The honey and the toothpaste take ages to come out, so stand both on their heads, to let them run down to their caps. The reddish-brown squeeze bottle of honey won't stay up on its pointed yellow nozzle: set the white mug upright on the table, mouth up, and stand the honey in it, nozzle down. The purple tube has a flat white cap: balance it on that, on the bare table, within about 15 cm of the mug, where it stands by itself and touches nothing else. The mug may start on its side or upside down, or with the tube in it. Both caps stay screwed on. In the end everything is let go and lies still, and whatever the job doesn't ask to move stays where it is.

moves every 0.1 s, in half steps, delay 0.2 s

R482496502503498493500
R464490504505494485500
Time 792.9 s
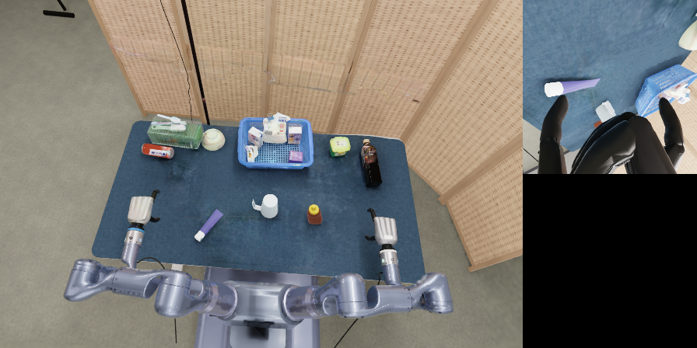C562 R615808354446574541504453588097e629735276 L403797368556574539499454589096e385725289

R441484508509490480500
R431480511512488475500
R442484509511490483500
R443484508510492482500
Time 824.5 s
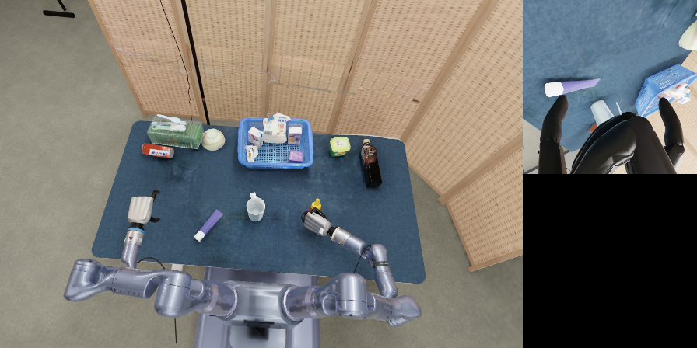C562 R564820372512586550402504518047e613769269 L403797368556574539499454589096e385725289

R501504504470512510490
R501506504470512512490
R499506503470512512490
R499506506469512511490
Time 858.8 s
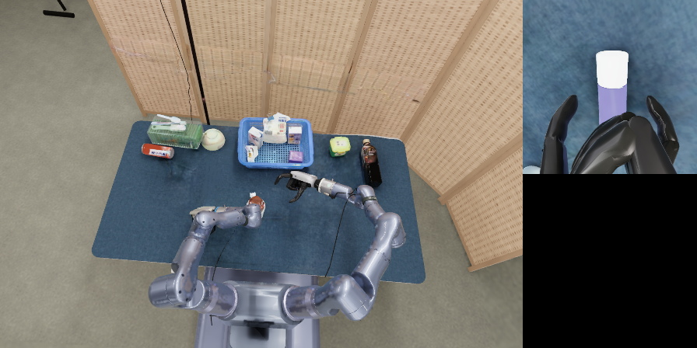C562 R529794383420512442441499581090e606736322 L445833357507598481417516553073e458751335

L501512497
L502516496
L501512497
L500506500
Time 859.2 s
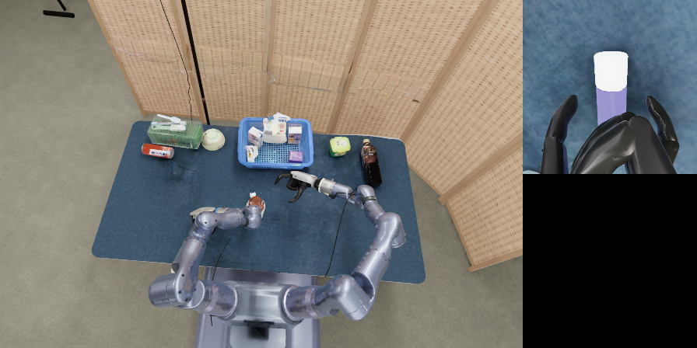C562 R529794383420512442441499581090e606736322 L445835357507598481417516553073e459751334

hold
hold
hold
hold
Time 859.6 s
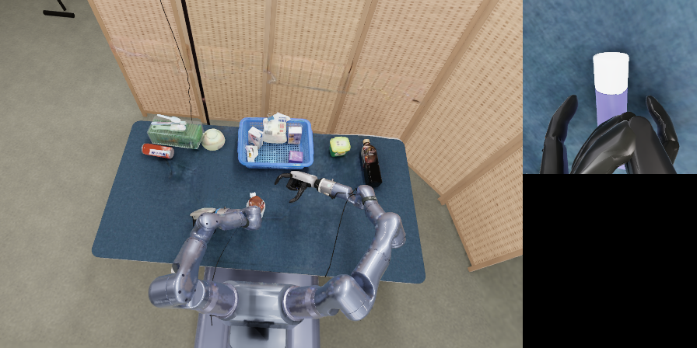C562 R529794383420512442441499581090e606736322 L445836357507598481417516553073e460752334

L500500500500500500460
L500500500500500500460
L500500500500500500460
L500500500500500500472
L500500500500500500476
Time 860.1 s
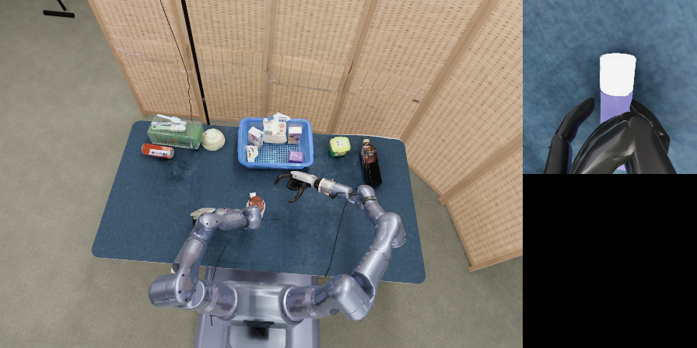C562 R529794383420512442441499581090e606736322 L445836357507598482417516553028e460752334

L500500500500500500477
L500500500500500500477
L500486500
L500470500
L505466504509502492490
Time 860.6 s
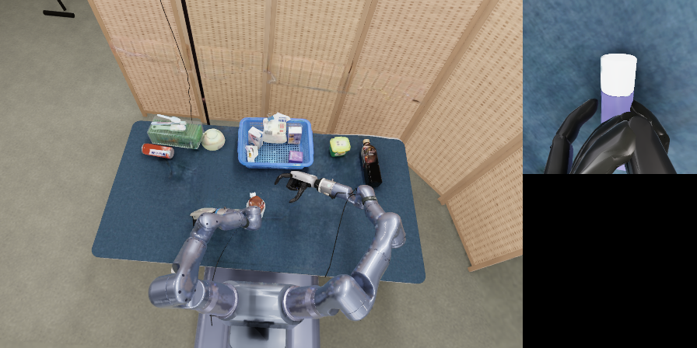C562 R529794383420512442441499581090e606736322 L446835357507598481417516554028e458751335

L513470506516504485490
L516478506522506479490
L518486510525508476490e445470514
L519492507524508475490e450472511
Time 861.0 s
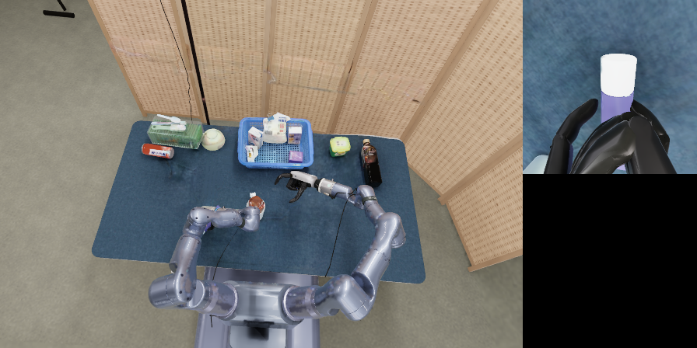C562 R529794383420512442441499581090e606736322 L448830358516598493420517557028e451747337

L519492507524510475490
L519492507526510474490
L519494507526508474490
L519494507527508475490
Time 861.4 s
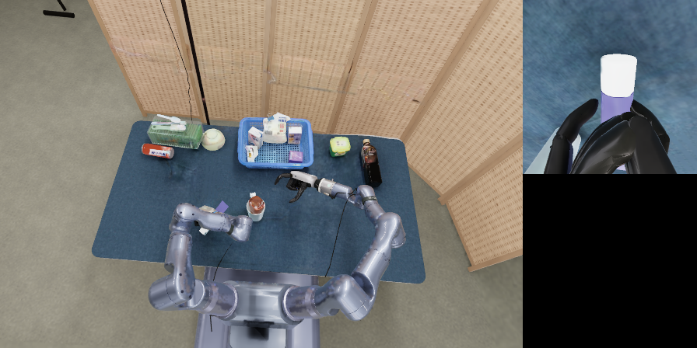C562 R529794383420512442441499581090e606736322 L453828361535593510427520565028e441744338

L519494507527508475490
L519494507527508475490e470498494
L519494507527508475490e474500493
L520494506525510476490
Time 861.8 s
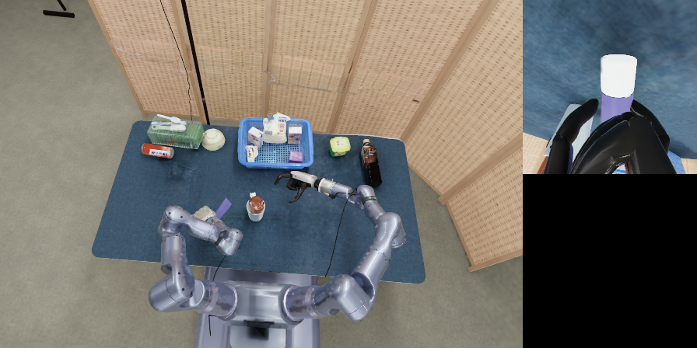C562 R529794383420512442441499581090e606736322 L458827363552581527433519572028e433745336

L519496504524510475490
L519498504526508474490
L519498504527508475490
L521498503527508475490
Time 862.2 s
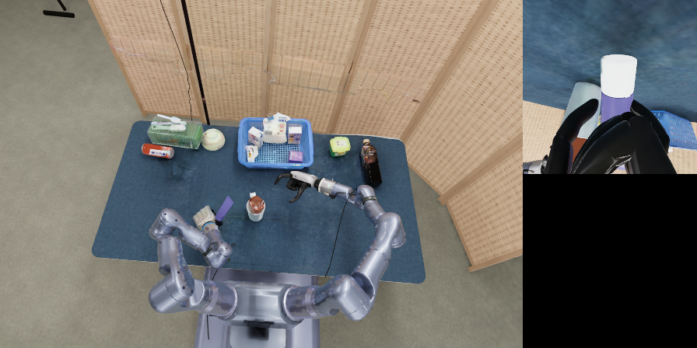C562 R529794383420512442441499581090e606736322 L462825365566565537440515579028e429747334

L519498504527508475490
L518498505525508476490
L519498507525508476490
L520498509527508475490
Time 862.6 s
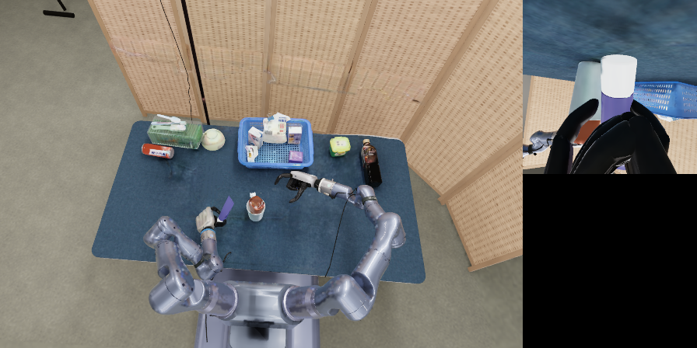C562 R529794383420512442441499581090e606736322 L467824367580540545448509585028e426754329

L518500505524506478490
L511502502516504487490
L509500503514504489490
L510498505515504486490
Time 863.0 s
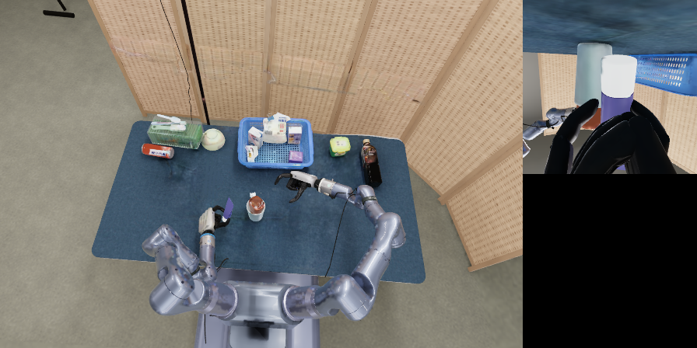C562 R529794383420512442441499581090e606736322 L471823368586521546453503588028e425759325

L509500503516504487490
L508500505512502490490e496522476
L508500505511502491490e496520476
L508498505513502487490
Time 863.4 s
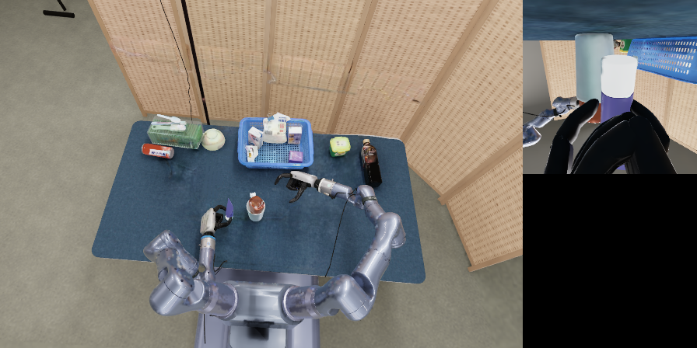C562 R529794383420512442441499581090e606736322 L473823369589508545455498589028e425763321

L504498502509502492490
hold
hold
hold
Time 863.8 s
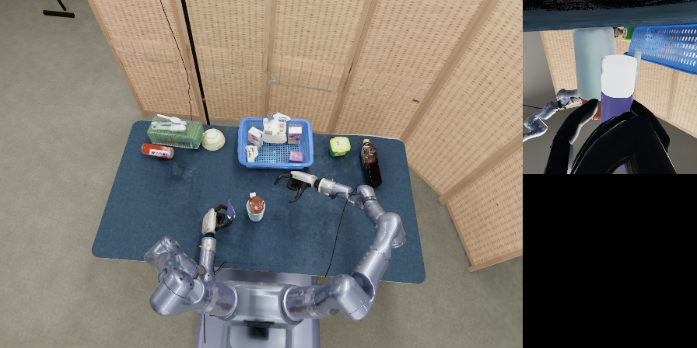C562 R529794383420512442441499581090e606736322 L474823370590500543457495590028e425766318

L498508501495498496490
L497518499490498492490
L496522501490500492490
L496518501494500494490
L496516501496498498490
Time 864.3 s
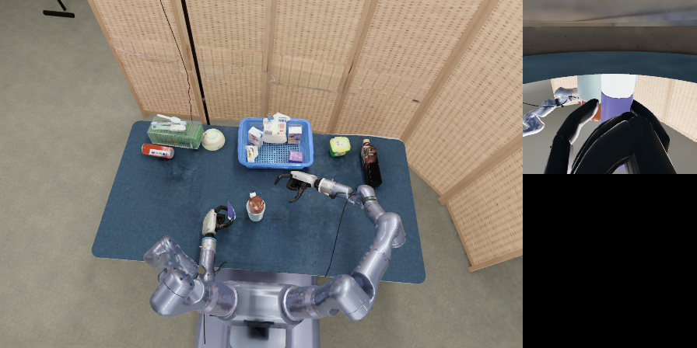C562 R529794383420512442441499581090e606736322 L475825370590498544456500590027e425766318

L497516499495498496490
L499514498495500496490
L498512501
L497512502
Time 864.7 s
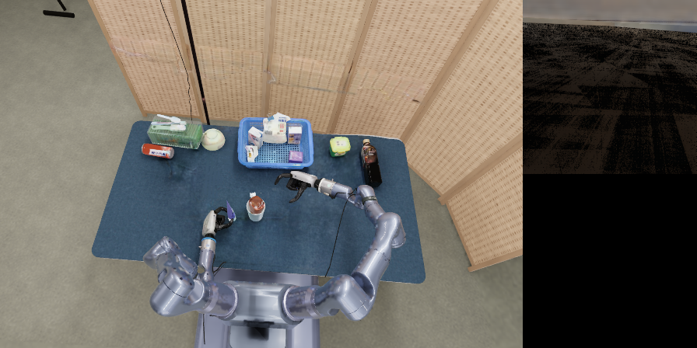C562 R529794383420512442441499581090e606736322 L474828370590497544456505590027e425766317

L497508499e495508489
L499506498e493506490
L499504498
L499504498
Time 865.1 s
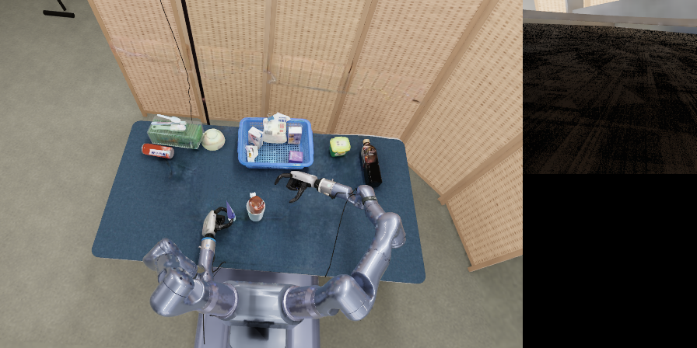C562 R529794383420512442441499581090e606736322 L474829370590497544456505590027e424767316

L499504498
L499504498
L499504498
L499504498
L499504498
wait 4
L500506500
L500508500
L500508500
L501508497
L501506497
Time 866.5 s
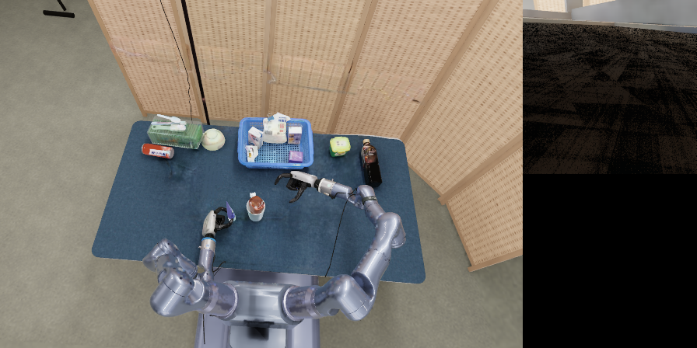C562 R529794383420512442441499581090e606736322 L474829370590496544456505590027e424767315

L501506497
L499506498
L499508498
L501508497
L501506497
L501506497
L499506498
L499506498
L501508497
L501508497
L499506498498500501540
L499506498498500501540
L501506497498500501539
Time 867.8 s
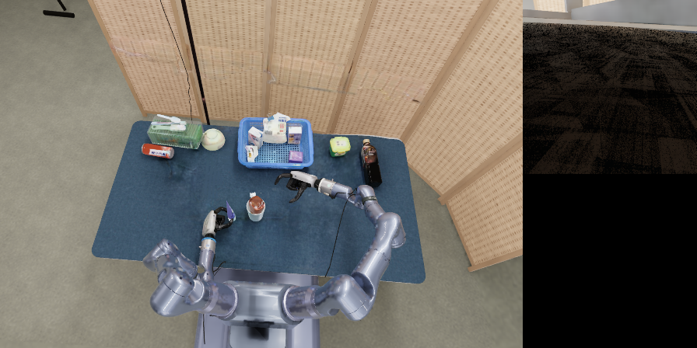C562 R529794383420512442441499581090e606736322 L474829370590496544456505590028e424768315

L501494502502500499517
L501494502502500499509
L501496502
hold
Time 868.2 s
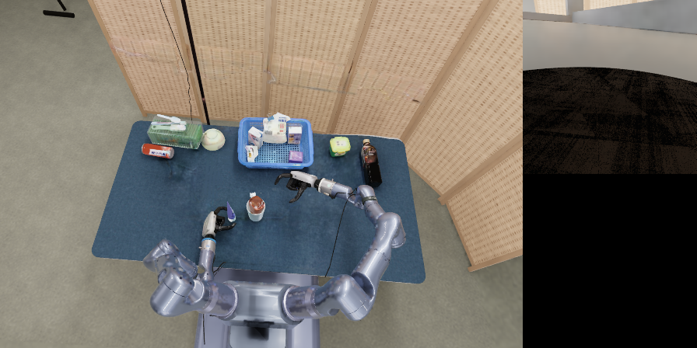C562 R529794383420512442441499581090e606736322 L474831370590497544456506590066e424768315

hold
L486492493
L470488486
L447482477
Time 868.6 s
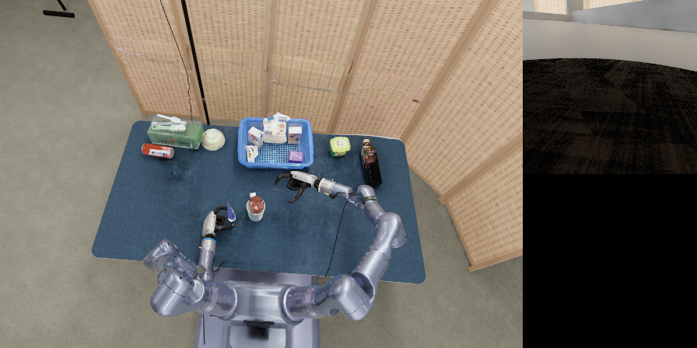C562 R529794383420512442441499581090e606736322 L474830369590497544456506590066e423767315

L438478471
L442480473
L438470471
L430458467
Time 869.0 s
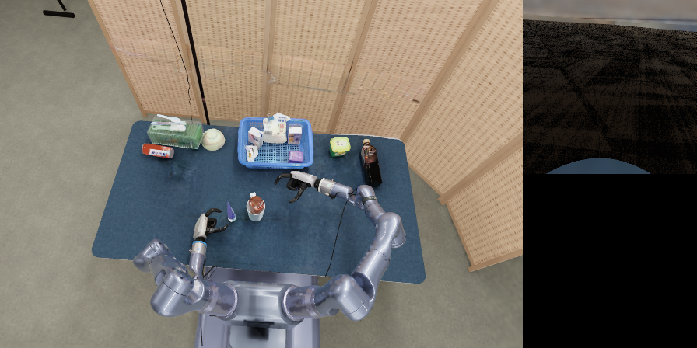C562 R529794383420512442441499581091e606736322 L464826365590497544456506590066e416763314

L438462474
L458470480e461472485
L481484489e478486488
L491496497
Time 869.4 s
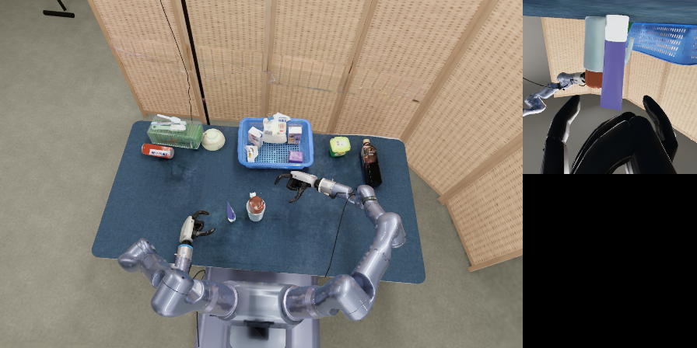C562 R529794383420512442441499581091e606736322 L452818359590497544457505590066e408757313

hold
hold
hold
hold
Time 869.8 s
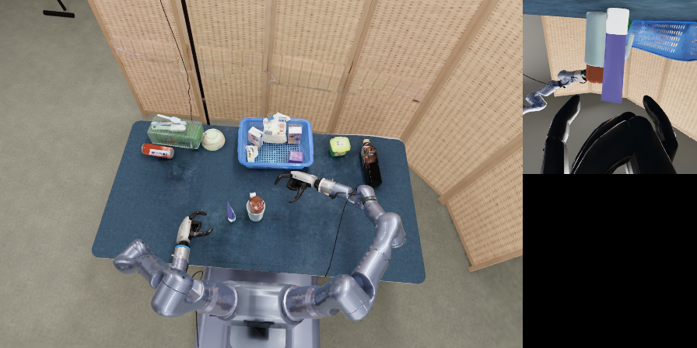C562 R529794383420512442441499581091e606736322 L451817359590497544456505590066e406756312

hold
hold
hold
hold
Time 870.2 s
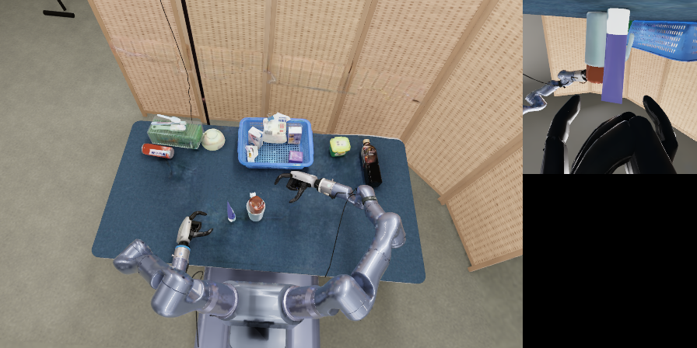C562 R529794383420512442441499581091e606736322 L451818359590497544456506590066e406756312

hold
hold
hold
hold
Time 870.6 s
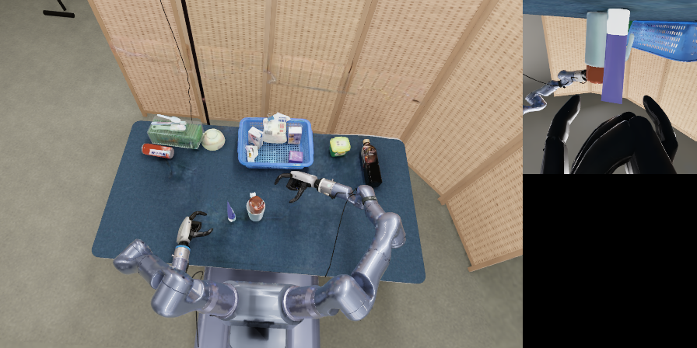C562 R529794383420512442441499581091e606736322 L451818359590497544456506590066e406756312

done
